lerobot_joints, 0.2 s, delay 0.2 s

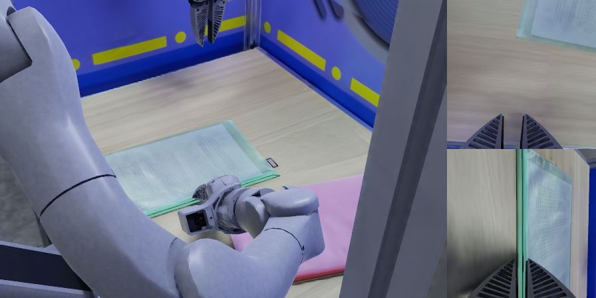R joints -29 -60 -54 -103 -59 47 7, 320 13 17, 0 81 -59, 0 59 81, 10. L joints -76 48 146 -98 -37 41 -59, 503 371 178, -3 13 -99, -99 -17 0, 22. Camera -5 -750 788, 35 71 -61, 90 -44 0
{"right_j1.pos": -29.2, "right_j2.pos": -59.8, "right_j3.pos": -54.5, "right_j4.pos": -103.4, "right_j5.pos": -58.5, "right_j6.pos": 47.0, "right_j7.pos": 7.3, "right_grip.pos": 8, "left_j1.pos": -75.7, "left_j2.pos": 48.1, "left_j3.pos": 145.9, "left_j4.pos": -97.6, "left_j5.pos": -37.0, "left_j6.pos": 40.9, "left_j7.pos": -59.2, "left_grip.pos": 19}

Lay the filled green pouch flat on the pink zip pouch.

{"right_j1.pos": -29.2, "right_j2.pos": -58.1, "right_j3.pos": -54.9, "right_j4.pos": -103.7, "right_j5.pos": -58.2, "right_j6.pos": 46.0, "right_j7.pos": 8.9, "right_grip.pos": 8, "left_j1.pos": -75.7, "left_j2.pos": 48.1, "left_j3.pos": 145.9, "left_j4.pos": -97.6, "left_j5.pos": -37.0, "left_j6.pos": 40.9, "left_j7.pos": -59.2, "left_grip.pos": 20}
